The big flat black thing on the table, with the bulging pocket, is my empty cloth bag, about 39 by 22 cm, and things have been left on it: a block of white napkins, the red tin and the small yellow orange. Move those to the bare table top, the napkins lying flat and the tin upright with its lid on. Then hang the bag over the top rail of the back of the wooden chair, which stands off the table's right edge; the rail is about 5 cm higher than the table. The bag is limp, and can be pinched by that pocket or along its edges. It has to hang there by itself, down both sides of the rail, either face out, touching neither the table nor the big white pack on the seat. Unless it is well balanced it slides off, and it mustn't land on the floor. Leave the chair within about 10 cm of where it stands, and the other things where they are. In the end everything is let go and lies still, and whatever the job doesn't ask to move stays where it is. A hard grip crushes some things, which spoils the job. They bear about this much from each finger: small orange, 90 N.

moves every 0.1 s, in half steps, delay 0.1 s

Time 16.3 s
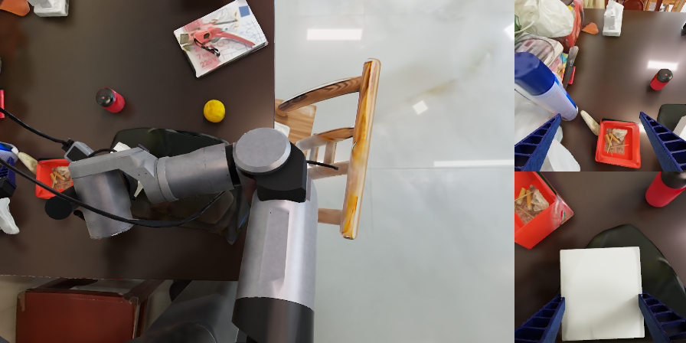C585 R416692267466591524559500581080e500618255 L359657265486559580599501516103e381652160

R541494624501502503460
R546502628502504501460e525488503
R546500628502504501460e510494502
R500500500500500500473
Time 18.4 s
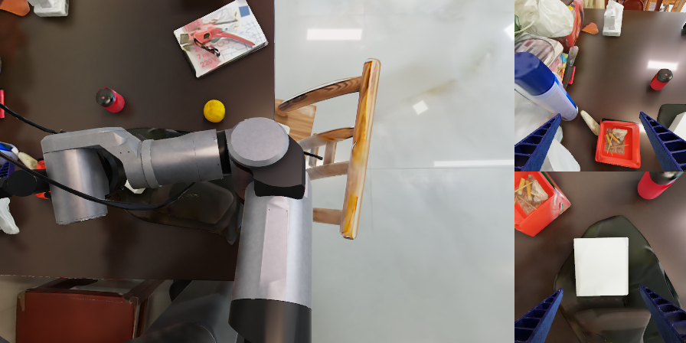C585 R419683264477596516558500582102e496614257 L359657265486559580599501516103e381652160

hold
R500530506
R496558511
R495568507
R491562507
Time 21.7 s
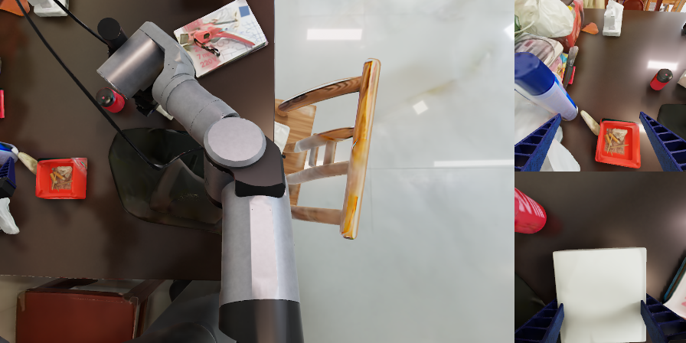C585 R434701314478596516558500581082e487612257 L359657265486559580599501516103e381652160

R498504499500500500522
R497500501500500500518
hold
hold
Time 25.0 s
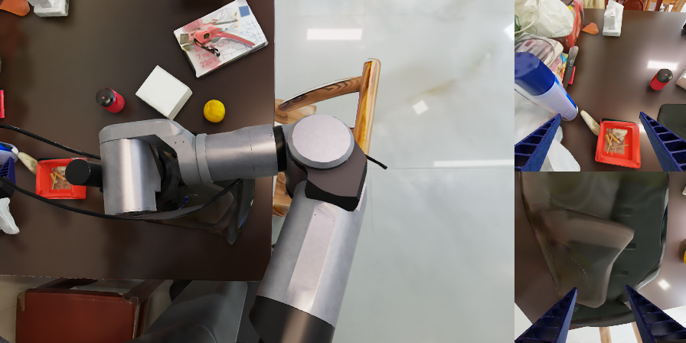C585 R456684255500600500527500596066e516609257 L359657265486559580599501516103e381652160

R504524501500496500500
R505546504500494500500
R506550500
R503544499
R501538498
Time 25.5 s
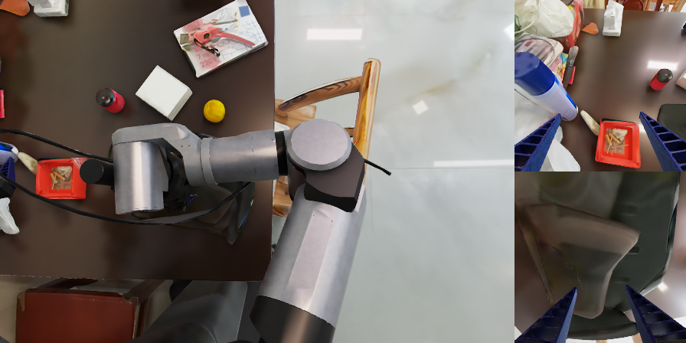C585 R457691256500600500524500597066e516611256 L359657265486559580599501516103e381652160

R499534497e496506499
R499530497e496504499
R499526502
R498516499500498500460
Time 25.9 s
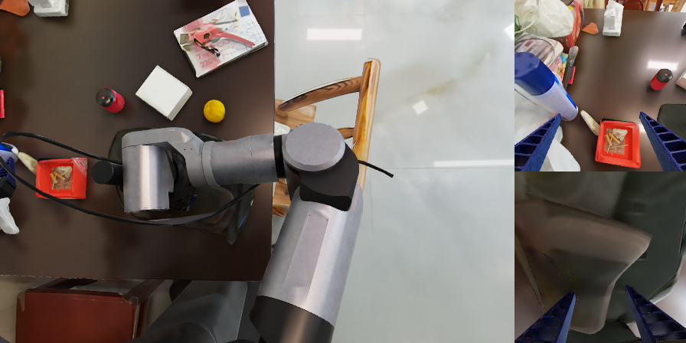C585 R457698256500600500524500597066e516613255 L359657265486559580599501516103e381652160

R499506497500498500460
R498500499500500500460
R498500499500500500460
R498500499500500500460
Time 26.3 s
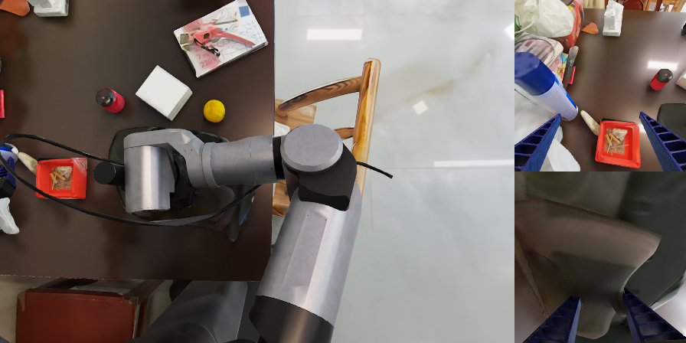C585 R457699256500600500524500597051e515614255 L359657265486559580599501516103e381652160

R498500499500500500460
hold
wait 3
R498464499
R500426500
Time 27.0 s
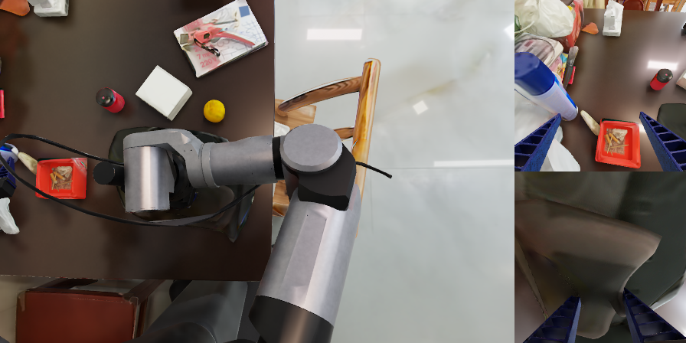C585 R457698256501600500524500597051e515613256 L359657265486559580599501516103e381652160

R497388507
R498372506
R495364509
R497364507e502408522
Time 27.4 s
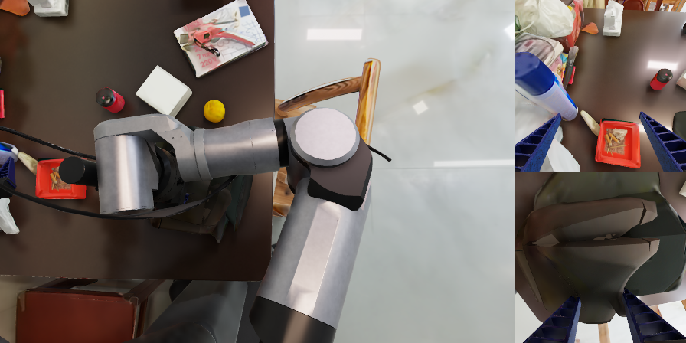C585 R458676255501600499524501597051e516603259 L359657265486559580599501516103e381652160

R504368512503520503490e509402516
R515374518506540502490
R532390523504548500490
R541402526504550501490
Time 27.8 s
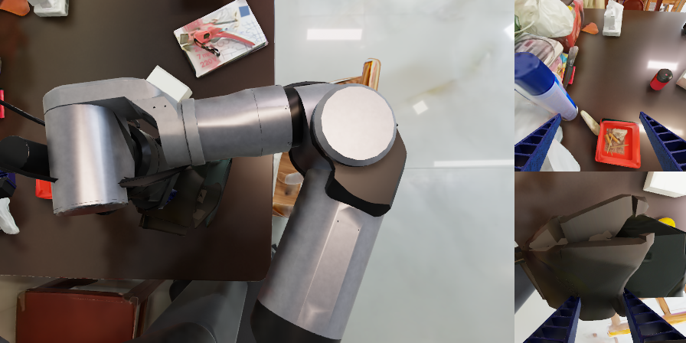C585 R460650256501600499543501590051e519586261 L359657265486559580599501516103e381652160

R541434526504556501490e550430480
R535458522502560501490e545436476
R540474519501562498490
R542476520502564501490
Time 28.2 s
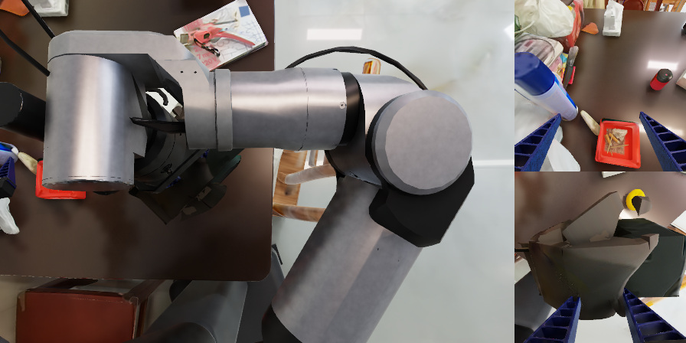C585 R468638260500600499576500565051e528574258 L359657265486559580599501516103e381652160

R545480521502564501490
R547484522500564500490
R552490522500564500490e546470462
R555494523502564501490e548470456
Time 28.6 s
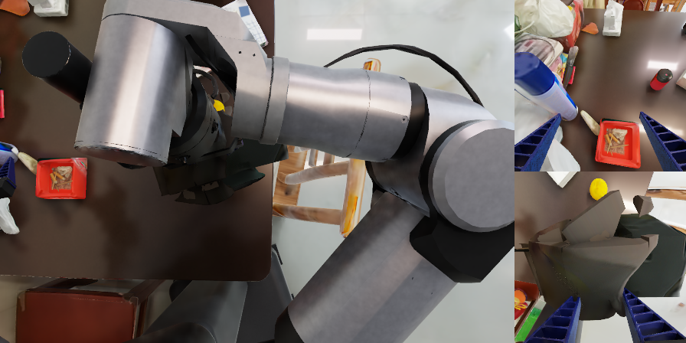C585 R477634264500600500598500522051e537569252 L359657265486559580599501516103e381652160

R559494524503564499490
R560498522500564500490
R560498522500564500490
R562498523500566500490
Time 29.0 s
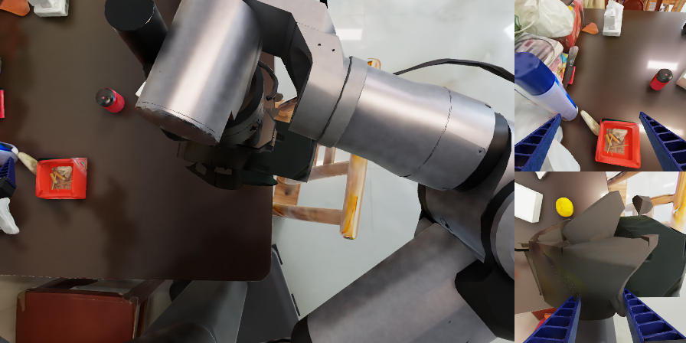C585 R489633269500600500597500474051e546565243 L359657265486559580599501516103e381652160

R560498522500566500490
R562500523500564500490
R560498522500564500490
R563498521500566500490
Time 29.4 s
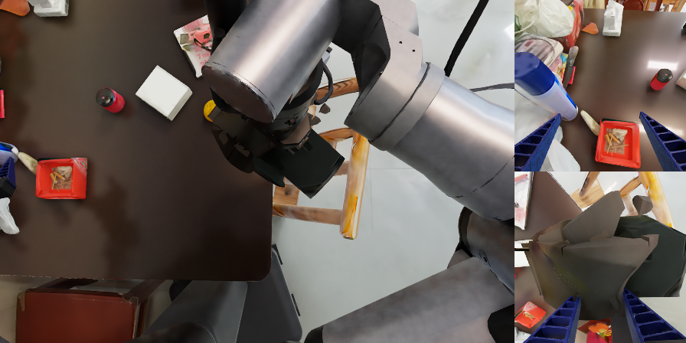C585 R501633274500600500574500432051e552562235 L359657265486559580599501516103e381652160

R560498522500564500490
R562498523500564500490
R562498523500564500490
R563498521500566500490
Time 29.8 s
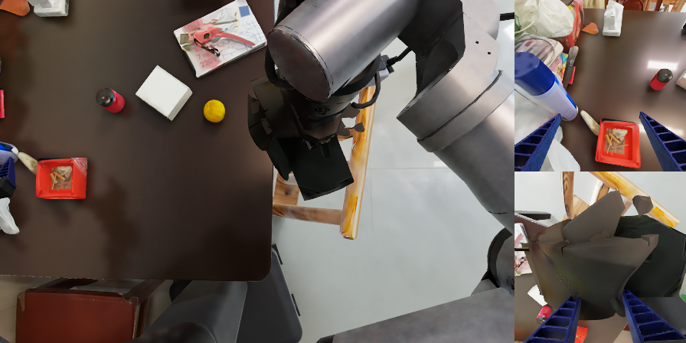C585 R513633278500600500534500406051e555559229 L359657265486559580599501516103e381652160

R557498519500560500490
R553498518500554500490
R537498514500540500490
R528498511500528500490
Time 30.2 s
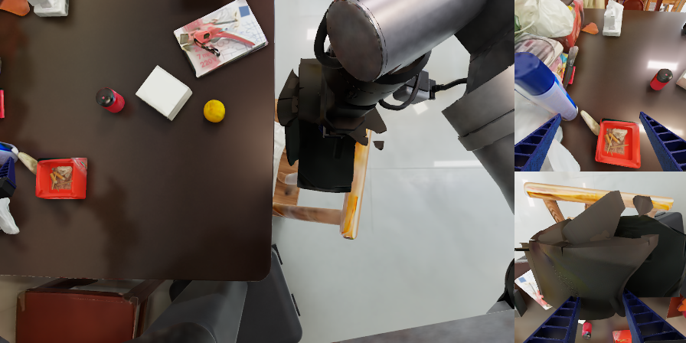C585 R523633282500600500493500400051e556558225 L359657265486559580599501516103e381652160

R516498504500514500490
R508498501
hold
hold
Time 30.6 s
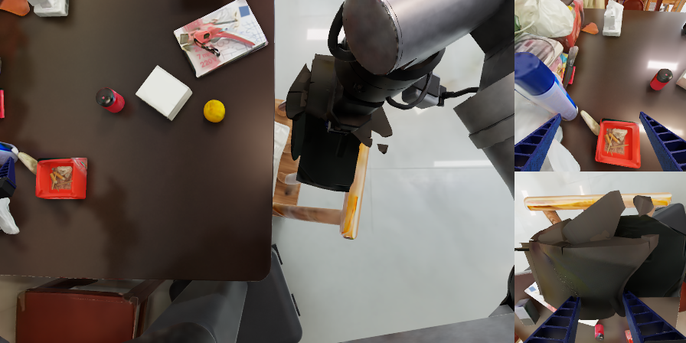C585 R526633283500600500484500401051e557558224 L359657265486559580599501516103e381652160

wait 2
R537498492
R571496488
R595496486
R600496484
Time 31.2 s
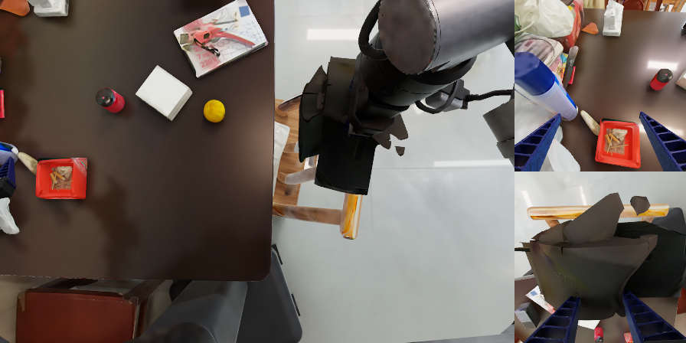C585 R535632282500600500485500401051e558556220 L359657265486559580599501516103e381652160

R604500484
R604504484
R573538489500502496490
R541570494498502493490
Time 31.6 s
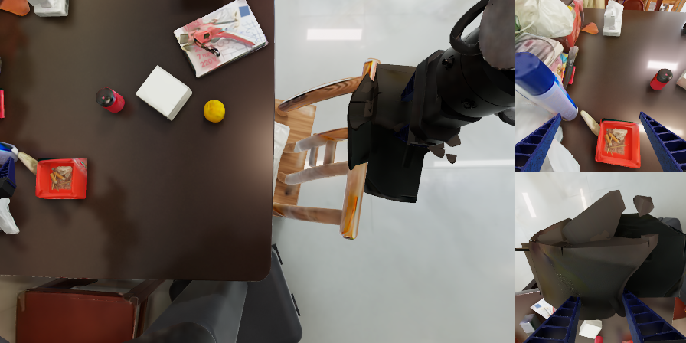C585 R555633279500600500484500401051e559554215 L359657265486559580599501516103e381652160

R500588496498498495490
R479590499498500493490
R470590500496498492490
R470590500496498494490
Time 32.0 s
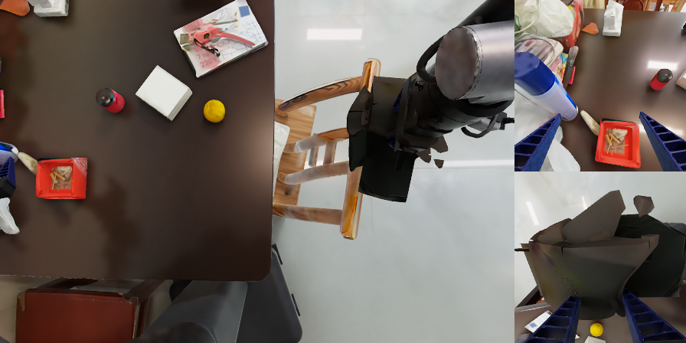C585 R556650279506600500483501401051e559557218 L359657265486559580599501516103e381652160

R475592499496498492490
R479594499497498490490
R479590499497498490490
R481584499497500490490
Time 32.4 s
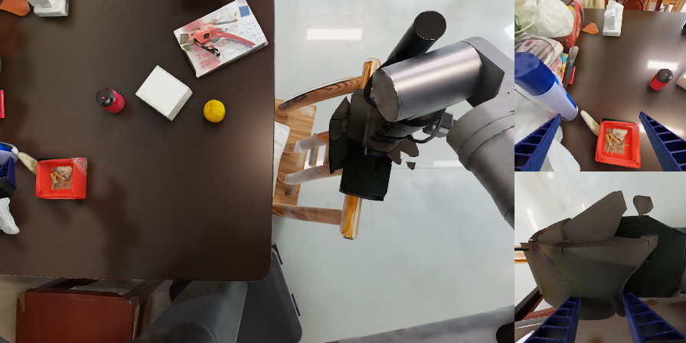C585 R551669280512599499484501401051e557563226 L359657265486559580599501516103e381652160

R481566499496500492490
R485552499498498493490
R487544501498498493490
R484544498498498493490e496542518
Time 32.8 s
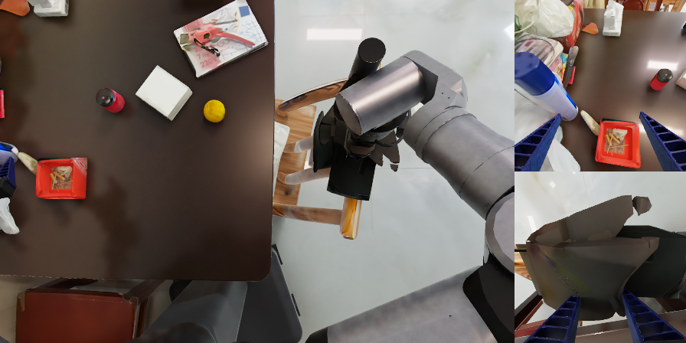C585 R548682280518598497484500401051e555570233 L359657265486559580599501516103e381652160

R489524500e500530506
R494508498
hold
hold
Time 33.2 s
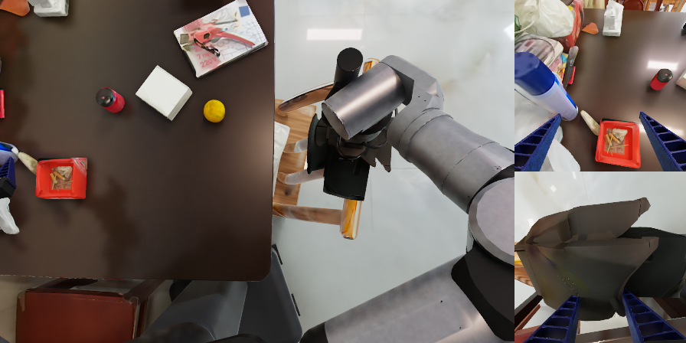C585 R546687280521598497484500401051e555575235 L359657265486559580599501516103e381652160

hold
hold
R497500501500500500514
R498500499500500500512
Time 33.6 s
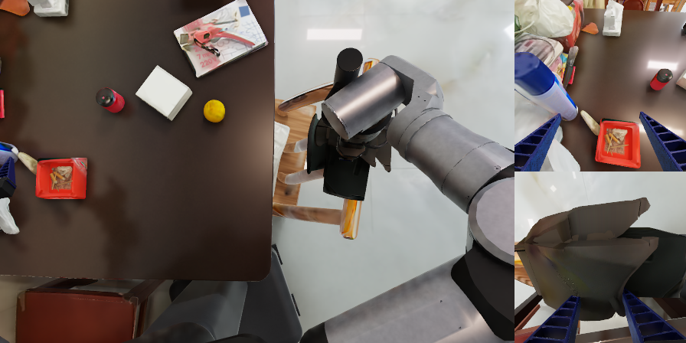C585 R546687280521598497484500401051e555575235 L359657265486559580599501516103e381652160

R500500500500500500509
hold
hold
hold
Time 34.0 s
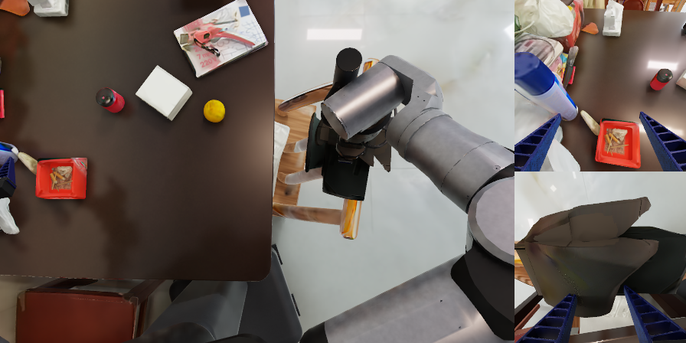C585 R546687280521598497485500401061e555575235 L359657265486559580599501516103e381652160

R496476500
R491454501
R485432507
R481424506
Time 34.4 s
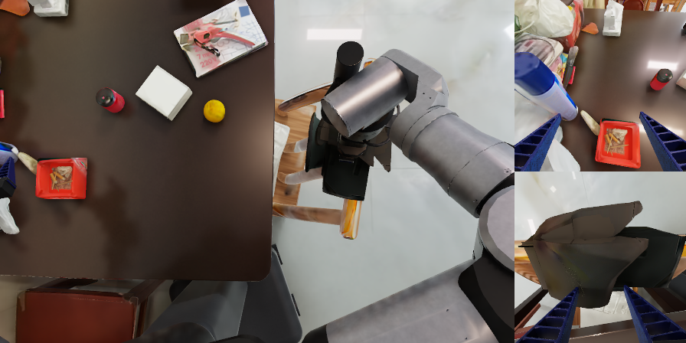C585 R545681280521598496484500401061e555572233 L359657265486559580599501516103e381652160

R478408507
R474396505
R478408509
R482428508
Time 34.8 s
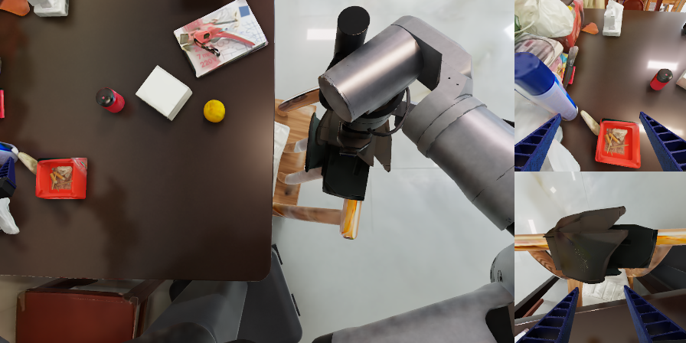C585 R541662281521598496484500401061e556565230 L359657265486559580599501516103e381652160

R490462503
R495486502
R499498497
hold
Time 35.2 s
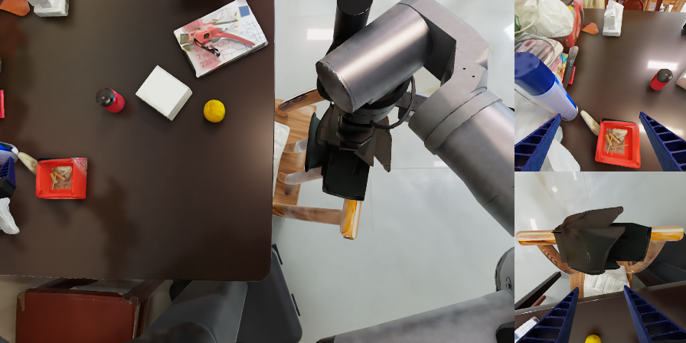C585 R540655281521598497485500401061e556562229 L359657265486559580599501516103e381652160

hold
hold
hold
hold
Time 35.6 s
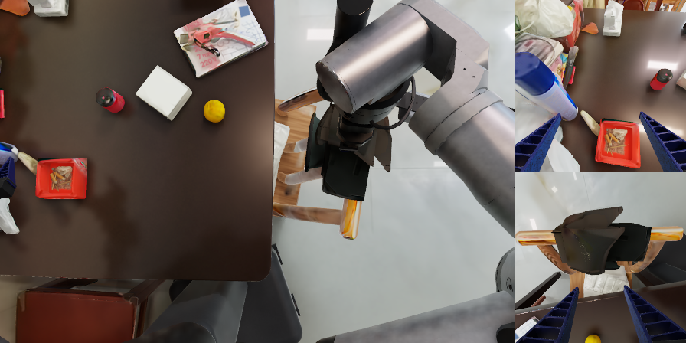C585 R540655281521598497484500401061e556562228 L359657265486559580599501516103e381652160

hold
hold
hold
hold
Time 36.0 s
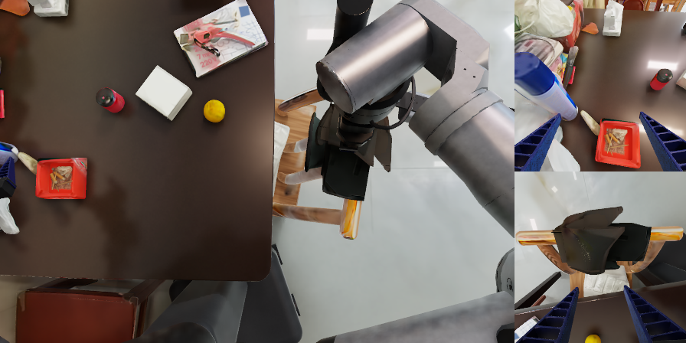C585 R539655281521598497484500401061e556562228 L359657265486559580599501516103e381652160

hold
hold
hold
hold
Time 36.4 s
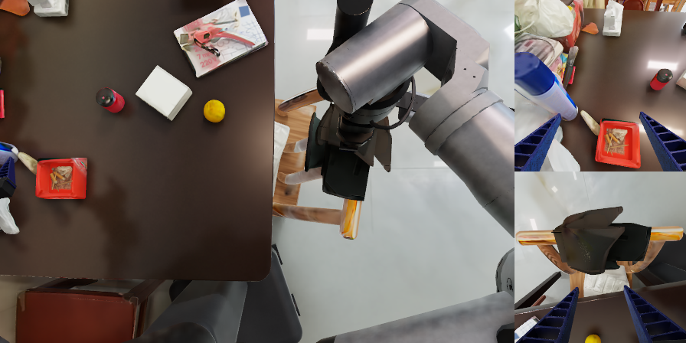C585 R539655281521598497484500401061e556562228 L359657265486559580599501516103e381652160

done
